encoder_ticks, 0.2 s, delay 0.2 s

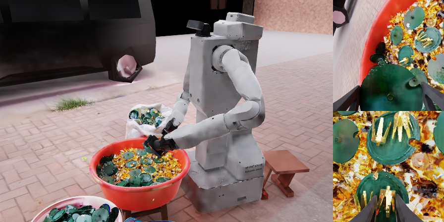R joints -3 -26 55 102 -66 -21 -48, 401 34 148, 55 26 -79, 10 -96 -25, 23. L joints 34 66 -71 -100 -9 -23 12, 507 177 303, 34 -81 -47, -64 17 -75, 76. Camera 934 1631 1078, -33 -88 -34, -94 35 0
2016,1751,2678,3211,1293,1812,1507,23,2435,2796,1244,908,1945,1790,2187,76

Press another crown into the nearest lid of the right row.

2033,1729,2644,3263,1244,1801,1510,13,2435,2796,1244,908,1945,1790,2187,36
